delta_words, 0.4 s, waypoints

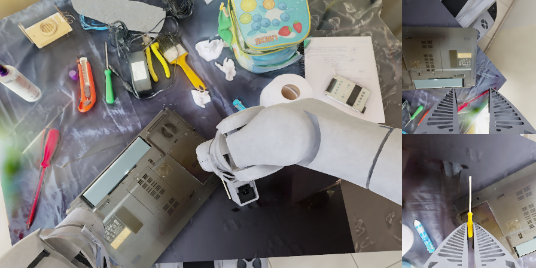R 61 687 142, -6 99 16, -93 0 -37, 10. L -200 571 -27, -27 96 10, -62 -10 -78, 70. Camera 781, 4 96 28, 100 -4 0

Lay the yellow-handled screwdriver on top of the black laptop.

R left 89 near 3 ccw 19 close 10 L right 0 open 2
